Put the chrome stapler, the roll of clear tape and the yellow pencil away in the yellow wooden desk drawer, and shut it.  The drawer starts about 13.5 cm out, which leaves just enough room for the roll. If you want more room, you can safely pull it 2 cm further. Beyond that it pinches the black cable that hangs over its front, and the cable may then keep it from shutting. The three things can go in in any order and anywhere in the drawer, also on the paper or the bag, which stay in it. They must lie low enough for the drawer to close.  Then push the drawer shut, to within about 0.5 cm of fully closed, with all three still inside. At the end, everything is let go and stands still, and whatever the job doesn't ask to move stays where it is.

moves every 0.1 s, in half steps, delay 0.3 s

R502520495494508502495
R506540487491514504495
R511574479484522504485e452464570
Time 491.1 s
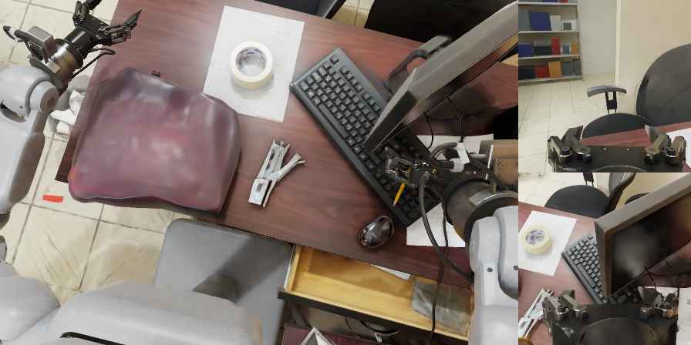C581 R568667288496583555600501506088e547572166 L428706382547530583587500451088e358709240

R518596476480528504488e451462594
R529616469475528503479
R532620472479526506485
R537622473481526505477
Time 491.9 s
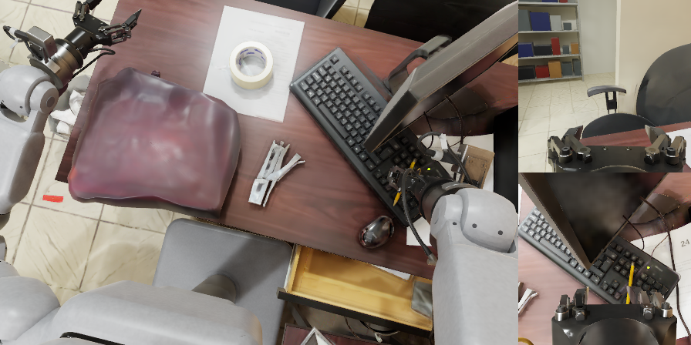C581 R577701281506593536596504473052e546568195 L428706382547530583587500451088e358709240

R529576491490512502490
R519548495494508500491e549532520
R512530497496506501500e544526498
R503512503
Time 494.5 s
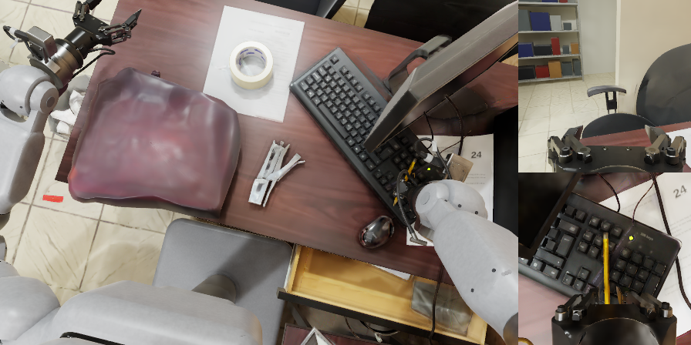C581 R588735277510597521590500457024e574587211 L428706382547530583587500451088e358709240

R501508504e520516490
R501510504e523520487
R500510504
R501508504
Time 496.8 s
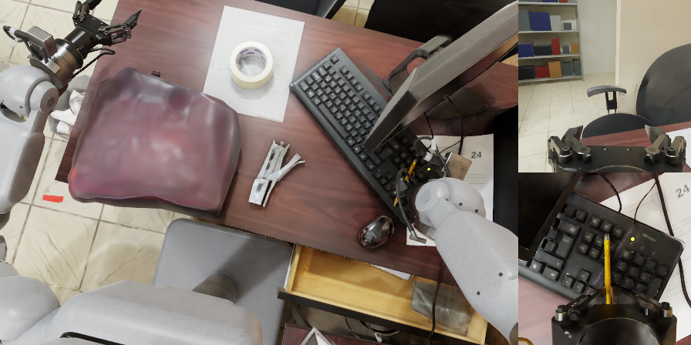C581 R588734278510597521590501457006e578589207 L428706382547530583587500451088e358709240

R490486435494442507494e483482462
R487502430493440509494e475478491
R493504428491440506494
R494510425492440507494
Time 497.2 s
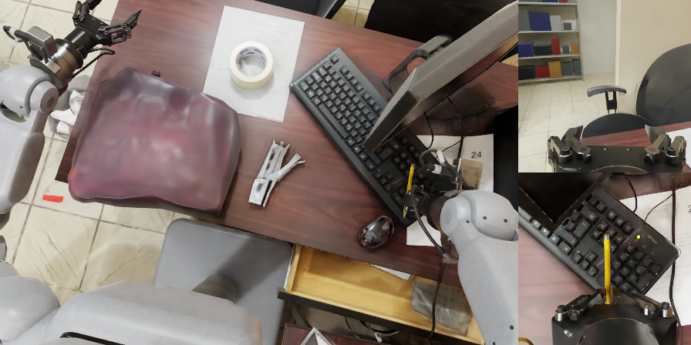C581 R586725270499598520599504488006e576585194 L428706382547530583587500451088e358709240

R491512428493438509494e496496501
R494516425493440509494e498498512
R496516420491440510494
R494518419489440511494
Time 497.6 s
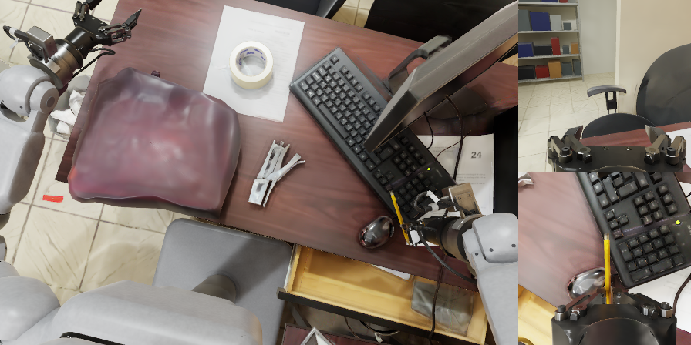C581 R583726255485598511593510534006e573583192 L428706382547530583587500451088e358709240

R495520420487440510494
R495522420487440510494
R495522420487440510494
R495520431488450507494
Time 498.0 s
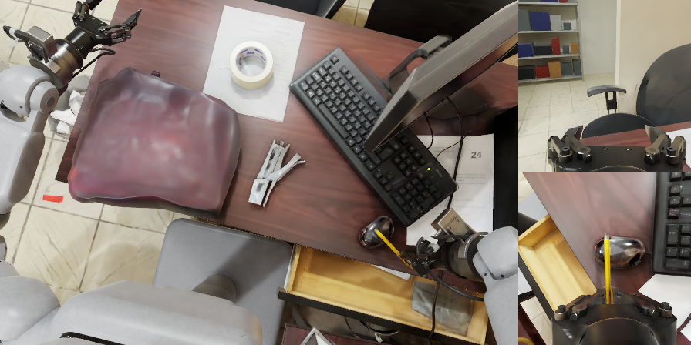C581 R582729238477597495567520571006e574584195 L428706382547530583587500451088e358709240

R491516445490460506494
R492510464493474503494
R494506479494486502494
R495504493498492501494
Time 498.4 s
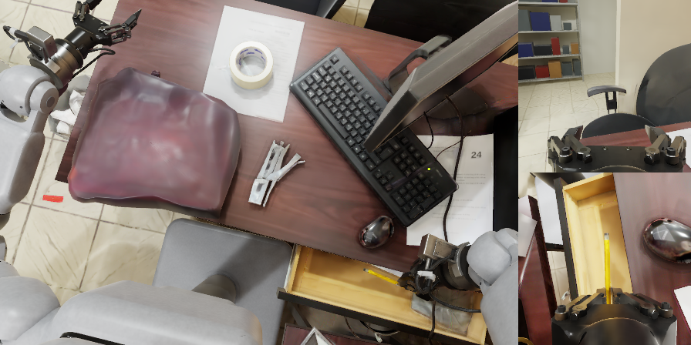C581 R582733223477594476533531589006e576586199 L428706382547530583587500451088e358709240

hold
hold
hold
hold
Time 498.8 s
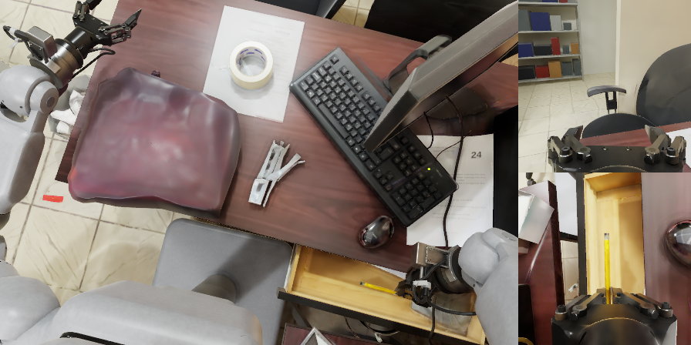C581 R581735219479593471524534591006e576586200 L428706382547530583587500451088e358709240

R497518493
R493536483
R485560472
R482574471
R477578468
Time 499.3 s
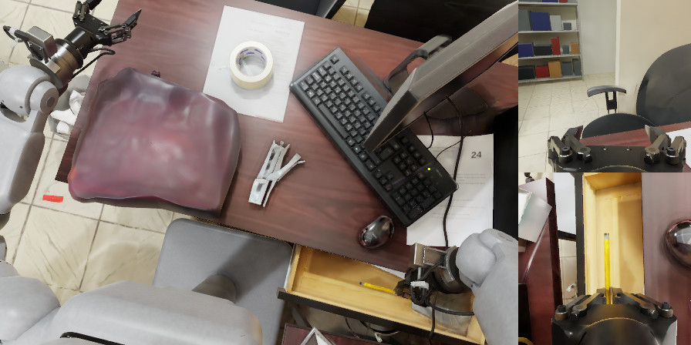C581 R581737218480594471523533591006e578588201 L428706382547530583587500451088e358709240

R476578473
R476576473
R479574474
R486558480
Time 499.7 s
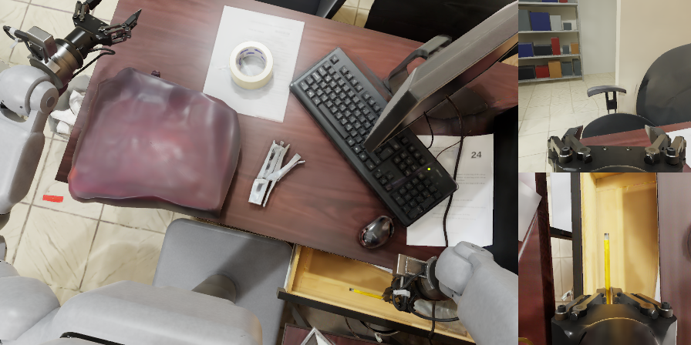C581 R578752213480594471523533591006e585597203 L428706382547530583587500451088e358709240

R490542487
R495530493
R495526493
R497514497500500500514
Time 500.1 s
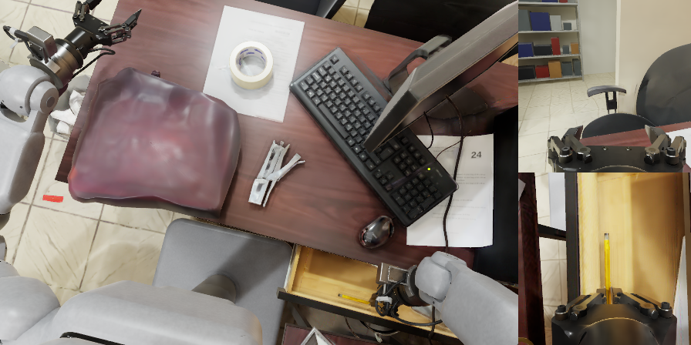C581 R574766208479593471523534591006e593608205 L428706382547530583587500451088e358709240

R499504498500500500508
R501500502500500500505
hold
hold
